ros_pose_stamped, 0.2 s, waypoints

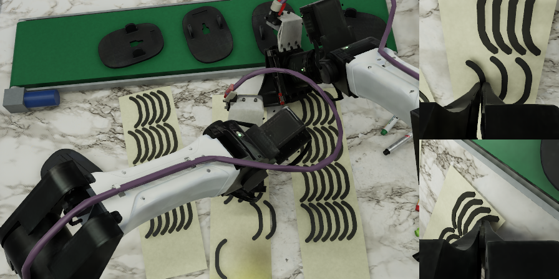R 429 1 18, 18 74 -64, 50 -63 -59, 0. L 269 48 19, 39 13 -91, 3 -99 -13, 4. Camera 4 0 852, 38 10 -92, 4 -99 -9
right_pose: {position: {x: 0.4293, y: 0.0006, z: 0.0184}, orientation: {x: -0.883, y: -0.204, z: -0.190, w: 0.377}}
right_gripper: {position: 0.0000}
left_pose: {position: {x: 0.2685, y: 0.0477, z: 0.0192}, orientation: {x: -0.978, y: 0.000, z: -0.199, w: 0.067}}
left_gripper: {position: 0.0042}

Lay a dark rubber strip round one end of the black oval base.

right_pose: {position: {x: 0.4262, y: -0.0013, z: 0.0116}, orientation: {x: -0.891, y: -0.200, z: -0.181, w: 0.366}}
left_pose: {position: {x: 0.2692, y: 0.0508, z: 0.0397}, orientation: {x: -0.975, y: 0.002, z: -0.209, w: 0.080}}
left_gripper: {position: 0.0000}
